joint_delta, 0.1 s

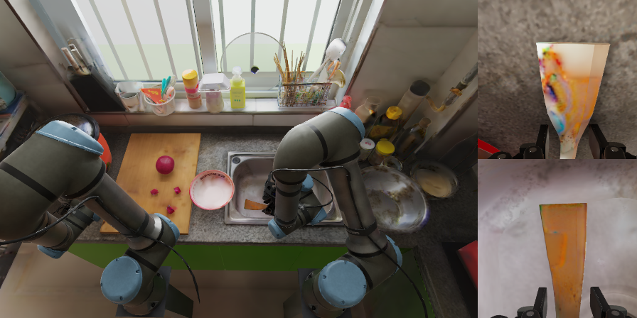R joints -59 -136 -142 24 108 -46, 384 -136 16, 8 42 -90, 98 -18 0, 43. L joints -26 -105 -144 7 91 177, 320 666 179, 17 41 -90, -92 39 0, 40. Camera -132 -39 1187, 56 2 -83, 2 -100 -2

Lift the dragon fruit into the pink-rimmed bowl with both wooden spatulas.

R500494501505500500496 L500500500500500500496
